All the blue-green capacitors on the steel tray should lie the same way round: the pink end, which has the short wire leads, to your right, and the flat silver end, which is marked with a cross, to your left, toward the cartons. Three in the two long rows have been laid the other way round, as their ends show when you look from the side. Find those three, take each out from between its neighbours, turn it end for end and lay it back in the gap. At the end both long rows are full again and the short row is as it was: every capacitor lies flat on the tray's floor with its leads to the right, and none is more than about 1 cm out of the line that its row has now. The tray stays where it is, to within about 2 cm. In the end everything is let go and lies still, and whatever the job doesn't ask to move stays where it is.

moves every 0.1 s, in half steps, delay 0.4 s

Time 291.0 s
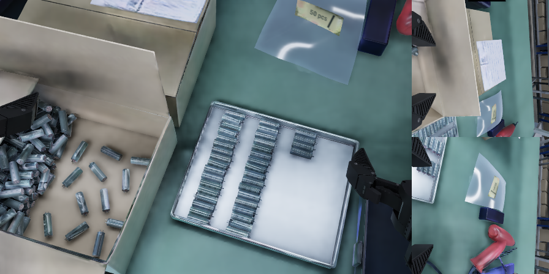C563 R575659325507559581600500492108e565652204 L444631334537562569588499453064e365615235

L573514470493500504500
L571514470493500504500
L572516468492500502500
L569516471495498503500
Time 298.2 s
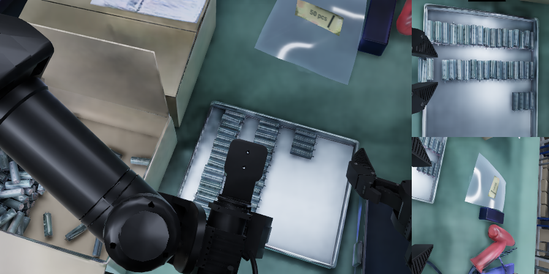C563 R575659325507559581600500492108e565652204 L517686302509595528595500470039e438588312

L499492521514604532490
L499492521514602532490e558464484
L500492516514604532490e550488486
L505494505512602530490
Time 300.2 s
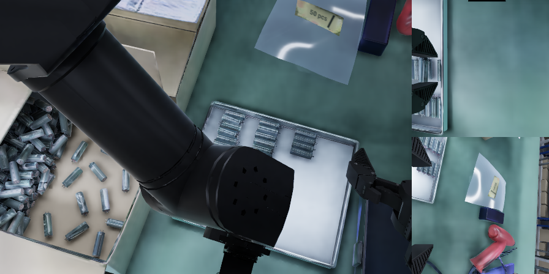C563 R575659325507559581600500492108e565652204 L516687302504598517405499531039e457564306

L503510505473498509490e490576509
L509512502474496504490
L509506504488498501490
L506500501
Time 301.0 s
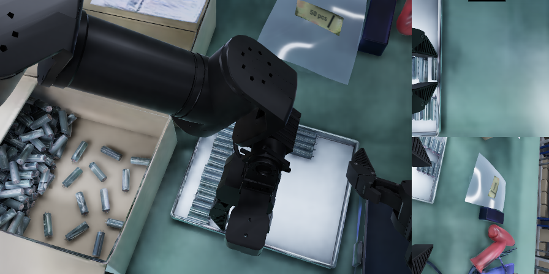C563 R575659325507559581600500492108e565652204 L517690303495599487405499530039e454583310

L504506499
L504514499
L504518499
L500518500e486538501
L498512500e480540503
L503506495
L504502499500500498517
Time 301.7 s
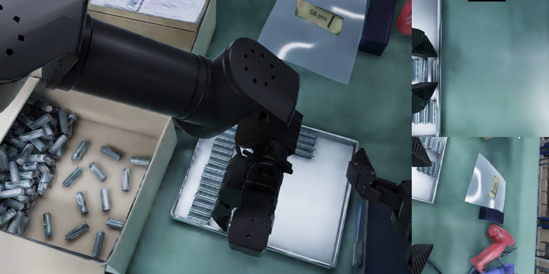C563 R575659325507559581600500492108e565652204 L518692302496599487405500530039e454585310

L500502502500500498517
L499500502500500500514
L499500502500500500506
hold
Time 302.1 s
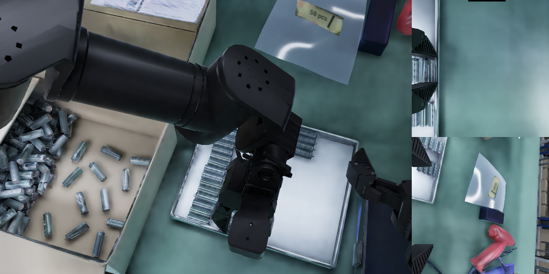C563 R575659325507559581600500492108e565652204 L517694302495599487405500531040e452589310

hold
hold
hold
L500488502517500494500
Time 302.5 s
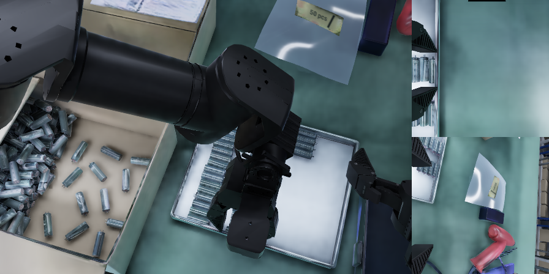C563 R575659325507559581600500492108e565652204 L517694302496599487405500531054e452589310

L500474502533500490500
L487464505536502489500e447468511
L474468519536504489500e443478510
L467478525534502488500
L464486529536502489500
L459496533536500489500
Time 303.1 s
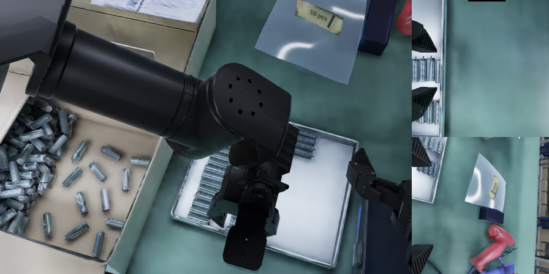C563 R575659325507559581600500492108e565652204 L518691305501600503405500530054e448584311

L462500528531500490500
L470504513517500496500
L475506514516500498500
L478506520519500495500
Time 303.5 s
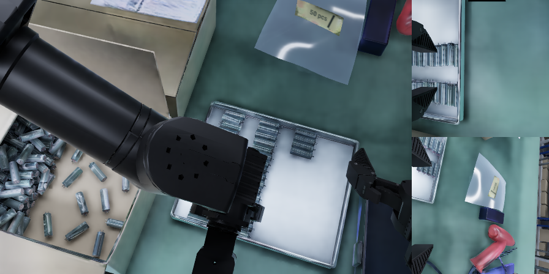C563 R575659325507559581600500492108e565652204 L512686313512593534405501530054e437581313

L477508514517500496500
L480510509512500499500
L484508504508500500500
L492510500
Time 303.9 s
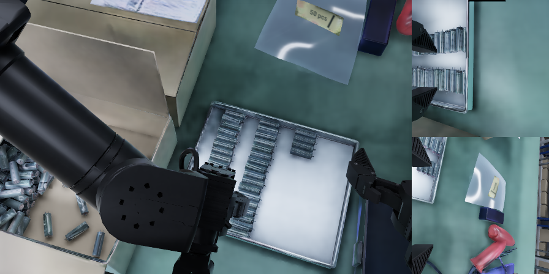C563 R575659325507559581600500492108e565652204 L507686318516587547405501531054e434581313

L495514495e496516499
L497516497e496518499
L498516499
L500512498
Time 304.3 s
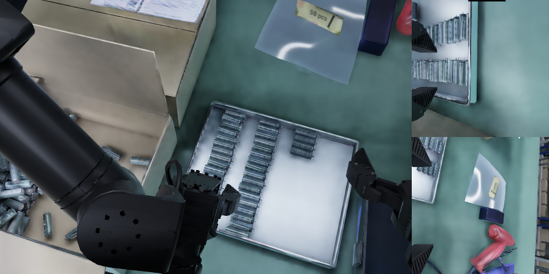C563 R575659325507559581600500492108e565652204 L505687320517583553405500530055e434582313

L500508498
L500504498
hold
hold
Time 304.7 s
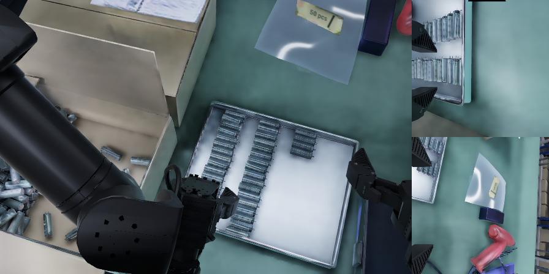C563 R575659325507559581600500492108e565652204 L505690320517583553405500530055e434585313

hold
L499512496
L497520497
L497520497
L498512500
L500506500
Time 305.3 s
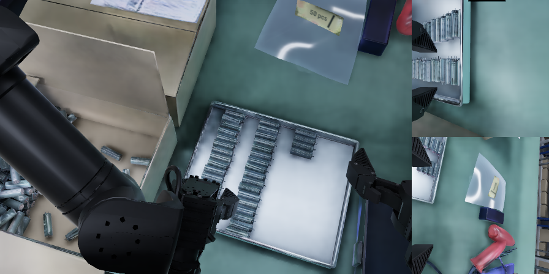C563 R575659325507559581600500492108e565652204 L505691320517583553405500531055e434586313

hold
L500502498500502500474
L500502500500502500474
L500502500500500500480
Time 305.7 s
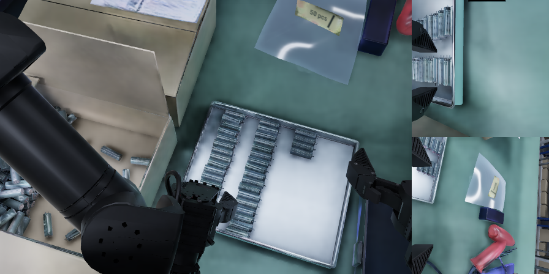C563 R575659325507559581600500492108e565652204 L504694319517583553405500531055e435587313

L500500500500500500491
L500500500500500500491
L500500500500500500490
L500496500
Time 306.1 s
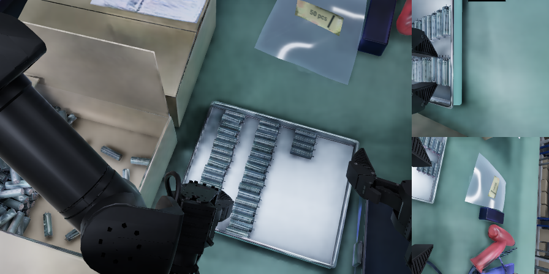C563 R575659325507559581600500492108e565652204 L504694319517583553405500531040e435587313

L502494500
L502488501
L503484503e488498501
L501476504e484494500
L502474501
L502468501484500504490
L501462504469500510490
L509462510467500508490
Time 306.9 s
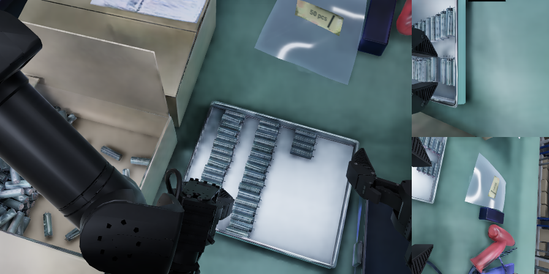C563 R575659325507559581600500492108e565652204 L504692320517583553405500531040e433586313

L507476504467500508490
L501486498466498511490
L502486500466498511490
L503488497466498511490
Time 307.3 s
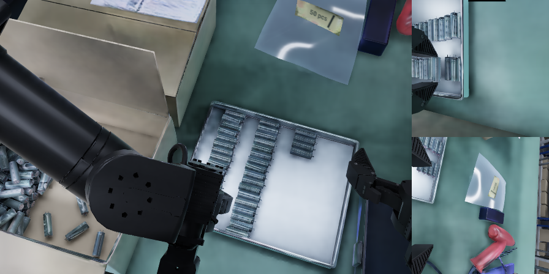C563 R575659325507559581600500492108e565652204 L503687318511593536405499532040e430581313

L501490498466498511490
L500496502480456503490
L502500508496410499490
L497502497500394498490e471506499
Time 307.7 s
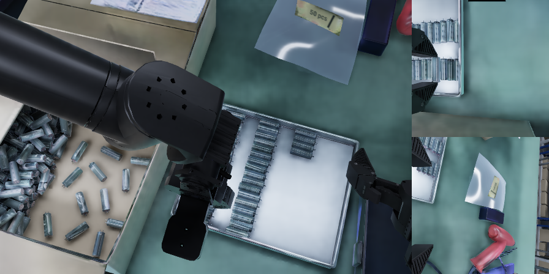C563 R575659325507559581600500492108e565652204 L503685315504599513405499532039e430578313

L500500492500394498490e485510499
L500496498500396500490
L501498494500436500490
L502498493500434498490
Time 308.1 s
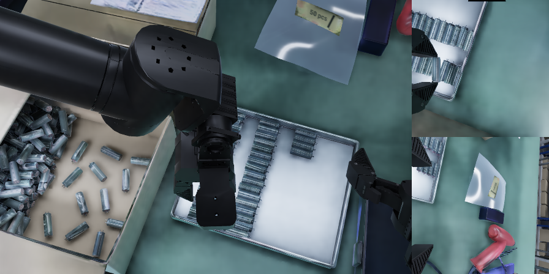C563 R575659325507559581600500492108e565652204 L503685315501600500402501479039e430581313

L501498498500404498490
L503498495500392498490
L508498490497422497490
L509498487495448495490
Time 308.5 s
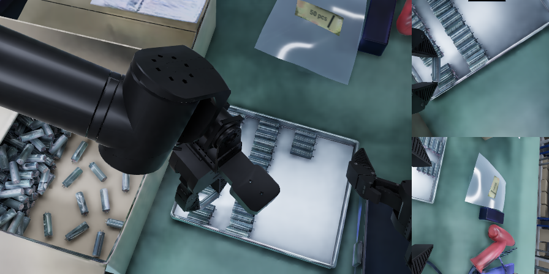C563 R575659325507559581600500492108e565652204 L502685315500600501427501432039e429585312

L508492508501458498490
L503492514502456500490
L501494514502454500490
L501496512502452500490
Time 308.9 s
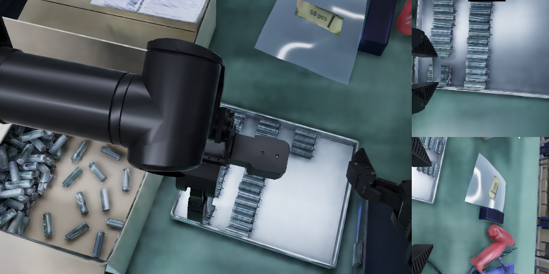C563 R575659325507559581600500492108e565652204 L502686313500600500482500402039e432599311

L501500504500448500490e485472506
L496504509500446500490e475458508
L484504520503434503490
L488502509500424502490
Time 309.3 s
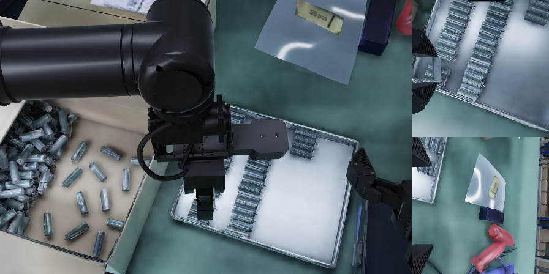C563 R575659325507559581600500492108e565652204 L503684313501600501507501400039e433598311

L488504503500420502490
L491504498500420500490
L494504491498420500490
L498502490498420499490e467514490
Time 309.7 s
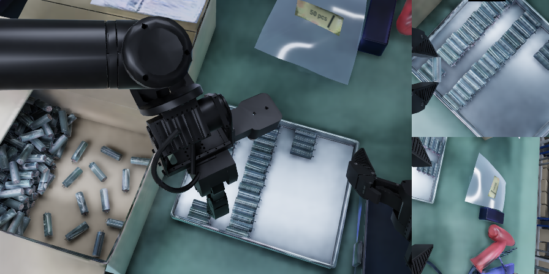C563 R575659325507559581600500492108e565652204 L504684314501600501550500413039e427594312

L501508489492456500490e494500499
L494518493489490505490
L499516504489500505490
L501514504491500504490
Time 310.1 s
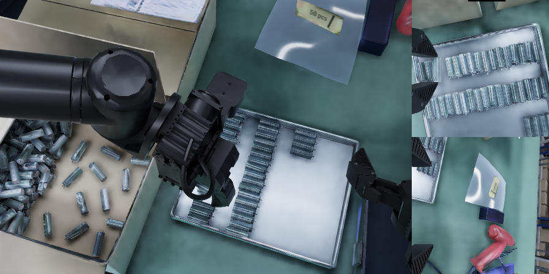C563 R575659325507559581600500492108e565652204 L504684315501600501594500465039e418598310

L499514504492500502490
L498514500492500502490
L498514500491500504490
L500510500493500504490
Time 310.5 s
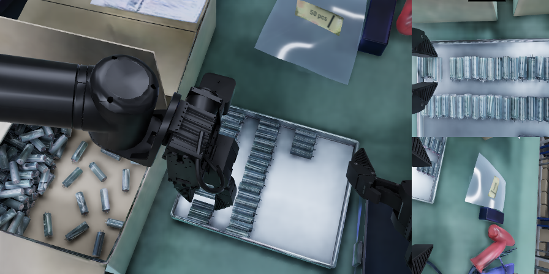C563 R575659325507559581600500492108e565652204 L503687314498600493595500469039e419598310

L499506502
hold
hold
hold
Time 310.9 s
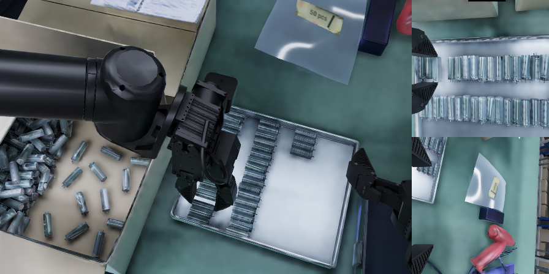C563 R575659325507559581600500492108e565652204 L503690314496599488595500469039e422599310

L500510498
L498518499
L498520499
L500516500
L502510500
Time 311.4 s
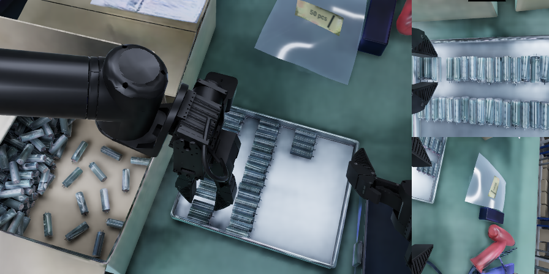C563 R575659325507559581600500492108e565652204 L503690314496599487595500469039e422599310

L500506500
L500504502500500498517
L500502502500500498517
L499500502500500500513
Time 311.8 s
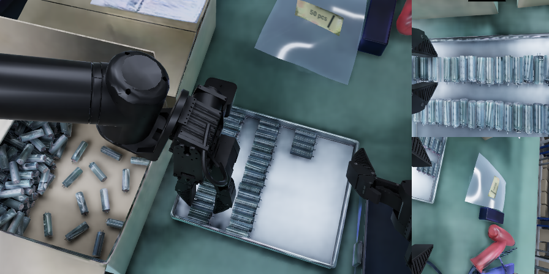C563 R575659325507559581600500492108e565652204 L503694314495599487595500469039e423601310

L499500502500500500505
hold
hold
hold
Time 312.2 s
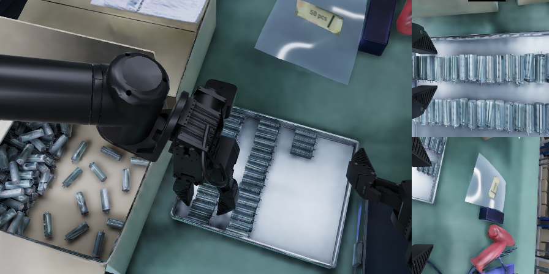C563 R575659325507559581600500492108e565652204 L503694314496599487595500468053e422601310

hold
L500486502517500496500
L500474502533500490500
L512466516532502488500
L519468543526502489500
L516478541517500494500
L516486548519500493500e505482505
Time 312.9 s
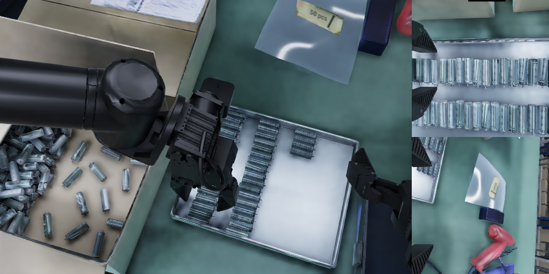C563 R575659325507559581600500492108e565652204 L503693316498600496595501469054e421600310

L523490560525500492500e510484506
L518492547519500495500
L518496547517500494500
L522496563523502492500
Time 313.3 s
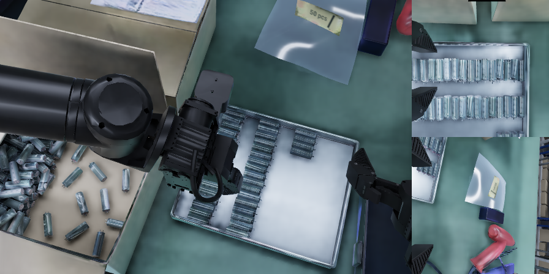C563 R575659325507559581600500492108e565652204 L506688325505599515595500469054e417598309

L516498550517500496500
L518502547517500496500
L522502556521500493500
L515506546517500494500
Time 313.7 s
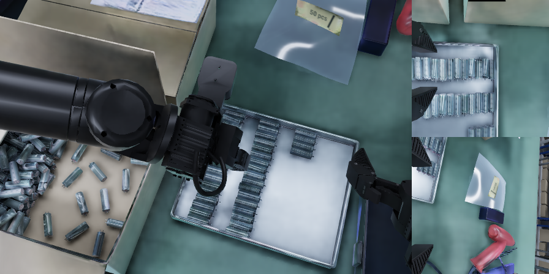C563 R575659325507559581600500492108e565652204 L510686337511595531595500468054e419597310

L513508536513500495500
L512510534514500497500
L512510530512500497500
L509508520510500498500
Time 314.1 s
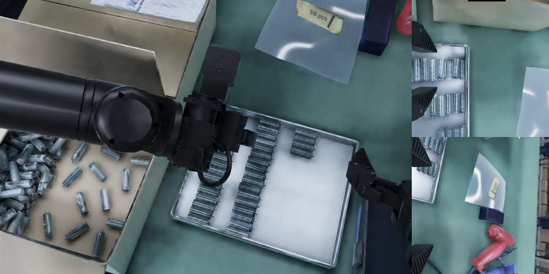C563 R575659325507559581600500492108e565652204 L513686346514590542595500469054e420598310

L506506517508500498500
L507506513506500499500
L504504507
L504508499
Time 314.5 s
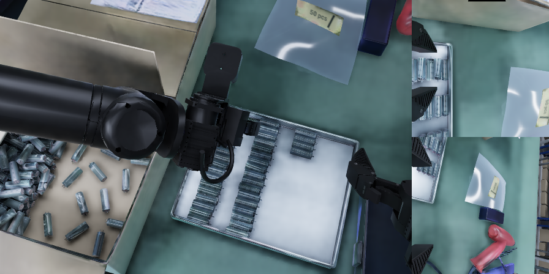C563 R575659325507559581600500492108e565652204 L516687354517584551595500469054e422600310

L503512497
L503516497
L501514498
L501512498
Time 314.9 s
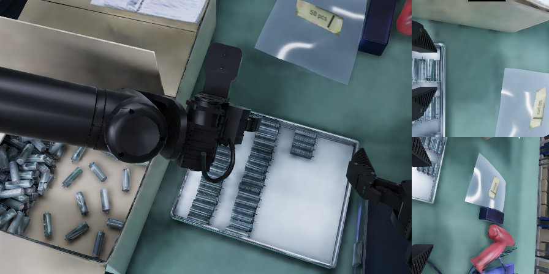C563 R575659325507559581600500492108e565652204 L516688356517583553595500469054e423601310

L501508498
L503504497
L503502497
L503500497
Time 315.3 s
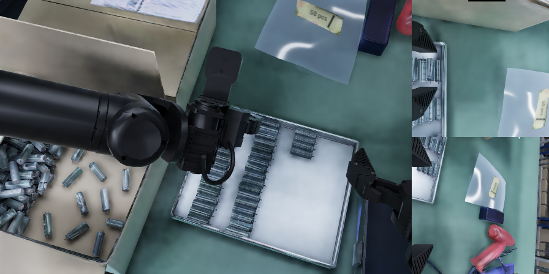C563 R575659325507559581600500492108e565652204 L516690356517583553595500469054e424602310

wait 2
L503508497
L501516498
L500518498
L498512500
L500506500
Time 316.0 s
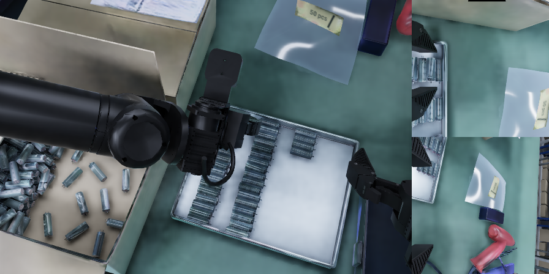C563 R575659325507559581600500492108e565652204 L517691356517583553595500469054e424603310

L500504500
L502502500500500498475
L500502500500500498475
L498500500500500500481
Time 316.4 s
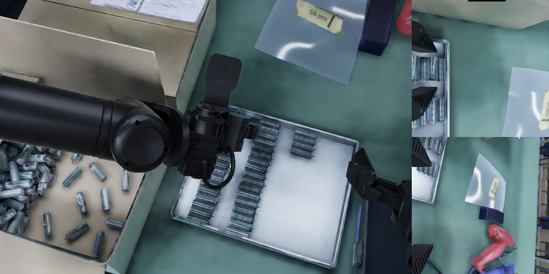C563 R575659325507559581600500492108e565652204 L517694356517583553595500469054e425604309

L498500500500498500491
L498500500500500500491
L500500500500500500491
L502498500
